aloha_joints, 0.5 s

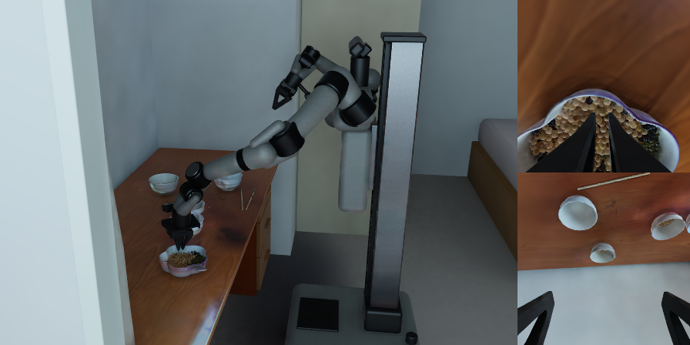R joints 51 82 116 -136 28 -66 -91, 272 -240 370, 55 7 -83, -1 100 8, 89. L joints -49 43 -57 -68 18 38 -47, 510 307 46, 12 -15 -98, -80 -60 0, 10. Camera 70 1790 845, 12 -93 -34, -99 -13 0
[-0.857, 0.754, -0.999, -1.186, 0.307, 0.660, -0.814, 0.11, 0.898, 1.437, 2.022, -2.370, 0.484, -1.150, -1.594, 0.99]

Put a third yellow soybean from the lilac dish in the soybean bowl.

[-0.833, 0.733, -0.987, -1.158, 0.291, 0.637, -0.803, 0.12, 0.898, 1.437, 2.022, -2.370, 0.484, -1.150, -1.594, 0.99]
